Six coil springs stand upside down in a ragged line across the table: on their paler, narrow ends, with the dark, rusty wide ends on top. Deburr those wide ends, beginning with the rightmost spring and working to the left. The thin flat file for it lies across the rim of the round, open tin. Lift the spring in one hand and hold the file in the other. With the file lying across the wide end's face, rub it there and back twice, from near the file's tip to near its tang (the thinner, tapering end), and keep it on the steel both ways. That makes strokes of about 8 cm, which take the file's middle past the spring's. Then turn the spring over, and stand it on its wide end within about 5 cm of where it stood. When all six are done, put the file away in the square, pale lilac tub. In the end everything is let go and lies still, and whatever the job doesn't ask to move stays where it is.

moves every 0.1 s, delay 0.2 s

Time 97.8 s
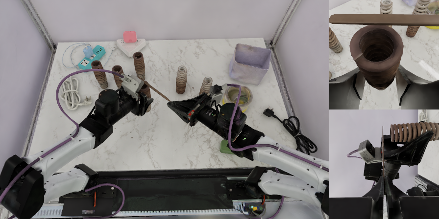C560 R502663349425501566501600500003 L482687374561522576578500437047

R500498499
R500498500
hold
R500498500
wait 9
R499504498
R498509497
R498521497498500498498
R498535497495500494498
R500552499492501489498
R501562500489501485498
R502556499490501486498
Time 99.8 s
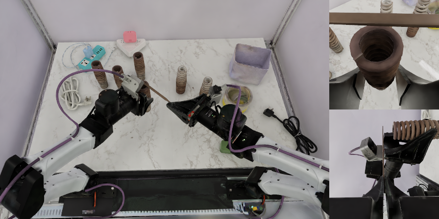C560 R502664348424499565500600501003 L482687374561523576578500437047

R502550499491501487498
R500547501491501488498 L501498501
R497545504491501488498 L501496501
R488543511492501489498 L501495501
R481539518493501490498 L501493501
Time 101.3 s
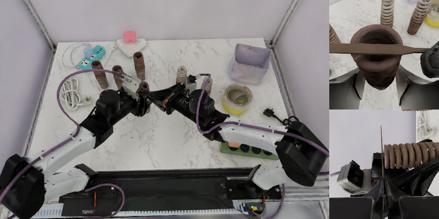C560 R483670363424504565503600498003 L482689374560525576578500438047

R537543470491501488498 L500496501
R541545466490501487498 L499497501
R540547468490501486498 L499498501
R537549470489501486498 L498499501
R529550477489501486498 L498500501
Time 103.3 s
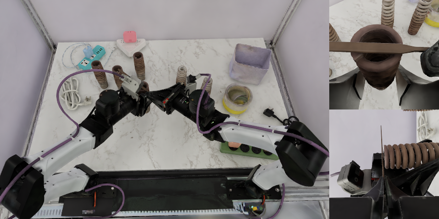C560 R483670363424503565503600499003 L482688374560525576579500438047

R537543470491501488498 L501497501
R541545466490501487498 L499498502
R540548467489501486498 L498500502
R537551470489501485498 L498503501
R528552477489501485498 L498503501
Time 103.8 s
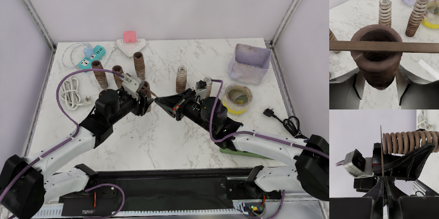C560 R493668355424502565502600499003 L483687373562523575577500436047

R522553483489501485498 L498504500
R511545491490501488498 L498504500
R505537496492501491498 L498505500
R502517499495501495498 L498504500
R501497499499501500498 L498504500
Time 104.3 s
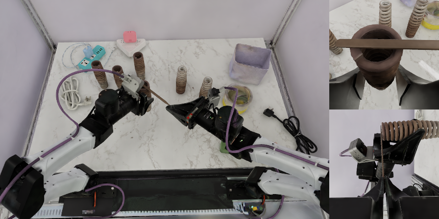C560 R501668348424502565502600500003 L483686374562522575577501436047

R508486502500503501498 L499504500
R515476505501505503498 L499504499
R533478514500512502498 L500504498
R549489522499518501498 L500505498
R564503531496523498498 L499507497498503504490
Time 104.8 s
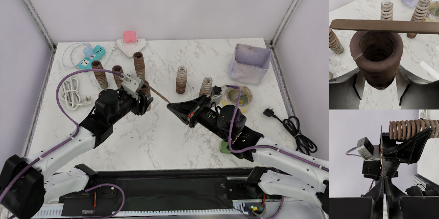C560 R503662348425498566499600502003 L482686374561522576578501437047

R569512534494525497498 L498509495498505507490
R571521534492526496498 L497516490497511516490
R568526532490525496498 L495523485496517524490
R555530526489519496498 L492530480494522531490
R542532521489515496498 L491536476493526536490
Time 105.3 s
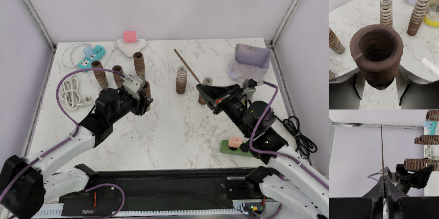C560 R528652359449490585496599510003 L482687373562525574576506435047

R521532512489507497498 L490543472491528539490
R507529505490502498498 L489549469490529541490
R500527502491499499498 L487554467488529542490
R499525501492499499498 L486555465488529542490
R500524502492499499498 L485552464488529542490
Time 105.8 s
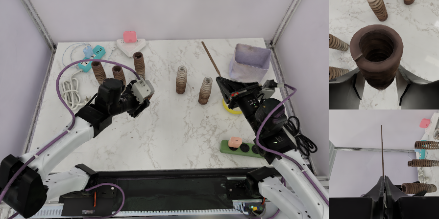C560 R541653365464493593499600507003 L480692370564549559551530420047

R500524502492500499498 L484549463488529542490
R501522502493500499498 L480547464489528543490
R500516501495500499498 L476546465489527544490
R500508501 L473545464489527545490
L470545464489526545490
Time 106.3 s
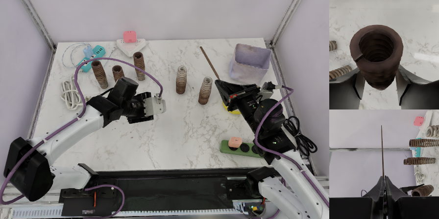C560 R541658365464498593500600502003 L479703363551577538508539408047

L468543464489526546490
R500498500 L465541465489525546490
R500498500 L463538465489525547490
L461535466490524548490
L460529469491521544490
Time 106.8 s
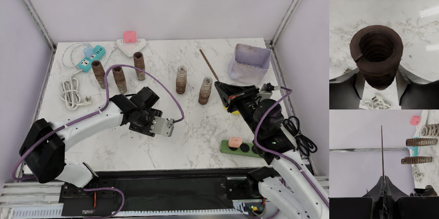C560 R541660365463500593500600500003 L477715355523594524465531412047

L460524473491517539490
R500498500 L461515478492511530490
L463508482493506524490
L464504484493503520490
L465504483492502519490
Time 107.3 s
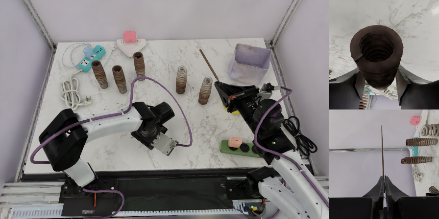C560 R541660365463500593500600500003 L475723350499598520440515421047

L466505482492502518490
L466506482492502518490
L467506482492501517490
L471506482492501515490
L475505483492501512490
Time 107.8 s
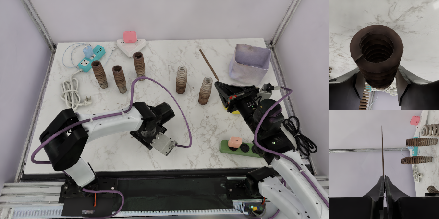C560 R541660365463500593500600500003 L474723351495598521438513422047

L479503485493500510490
L483503487494500508490
L486503490496500506490
L490502493497500504490
L495501496
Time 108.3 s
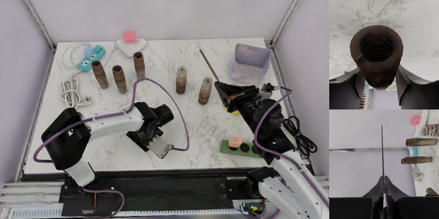C560 R541660365463500593500600500003 L469724348486598516437504423047

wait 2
L502499501
L502499501
L502499501
L502499501
L502499501
L502499501
L502499501
L502499501
L502499501
L502502501
L502504501
L502510500
L501517500
L500524498
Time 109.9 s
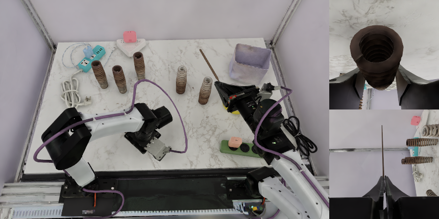C560 R541659365463500593500600500003 L467725347483598514437500423047

L499528497498500501490
L500526498
L501521499
L502515499
L501510499
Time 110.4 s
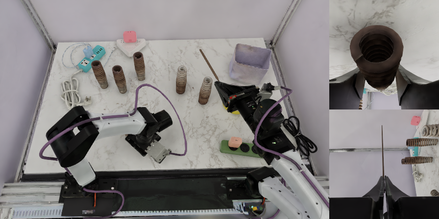C560 R541659365463500593500600500003 L466731346482597514437499423047

L500507498499499499530
L499506497498500500530
L498506497498500500529
L498506496
L498506496
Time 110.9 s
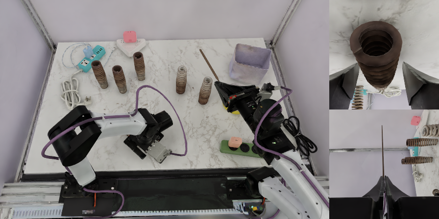C560 R541659365463500593500600500003 L467733347483597515437501423072

L499506496
L500504497
L501491499
L500478499
L500464500500491499500
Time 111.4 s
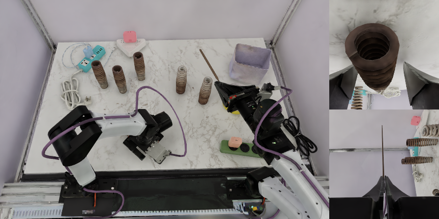C560 R541659365463500593500600500003 L466733346483597514437500423076

L503451501501483496500
L504455502503464493500
L500466499502447491500
L495478496500434490500
L494486494499428490500
